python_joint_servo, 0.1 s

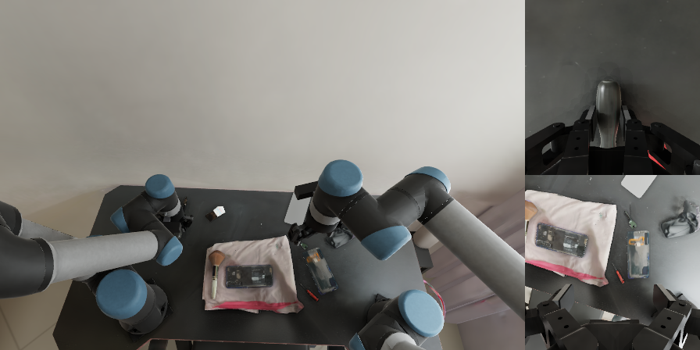R joints -204 -117 116 -89 -89 19, 149 -104 312, 0 2 -100, 34 -94 -2, 85. L joints -172 -102 154 -142 -90 138, 279 342 26, -1 0 -100, -4 100 0, 25. Camera -177 32 1065, 57 1 -82, 5 -100 2
right.servo_j([-3.555, -2.044, 2.016, -1.558, -1.554, 0.327])
right.gripper.move(0.085)
left.servo_j([-3.008, -1.777, 2.688, -2.477, -1.574, 2.412])
left.gripper.move(0.025)

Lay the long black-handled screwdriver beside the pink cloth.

left.servo_j([-3.014, -1.901, 2.640, -2.311, -1.567, 2.405])
left.gripper.move(0.000)
